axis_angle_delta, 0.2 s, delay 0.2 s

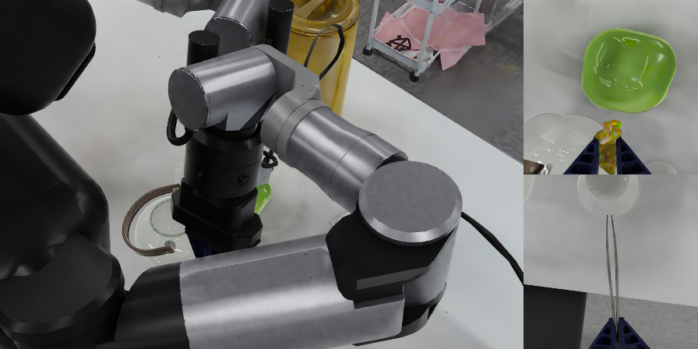R 201 -118 198, -20 -5 -98, 26 -97 0, 5. L 382 52 121, -10 0 -99, 49 -87 -5, 15. Camera -49 -486 946, 43 46 -78, 73 -68 0

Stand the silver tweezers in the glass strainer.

right position: 0.0 0.0 0.0; rotation: -0.90 0.18 0.39 0.1; gripper: 0.0
left position: -3.3 -0.1 1.0; rotation: -0.47 -0.05 -0.88 26.4; gripper: 1.3
